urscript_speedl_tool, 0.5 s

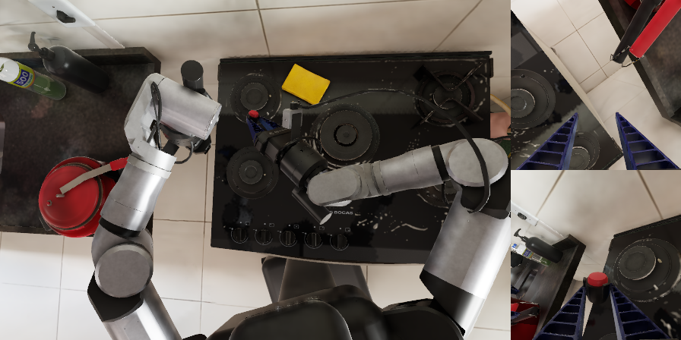R -120 782 189, -63 31 71, 68 66 31, 32. L -282 731 130, -33 94 -7, -79 -24 57, 52. Camera 896, -15 99 7, 99 15 0

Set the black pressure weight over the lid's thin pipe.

speedl(in_tool([-0.037, -0.034, -0.025, 0.16, 0.04, -0.08]), a=5) # right
rq_move(255) # right
speedl(in_tool([-0.020, -0.038, -0.010, 0.16, -0.10, 0.00]), a=5) # left
rq_move(127) # left
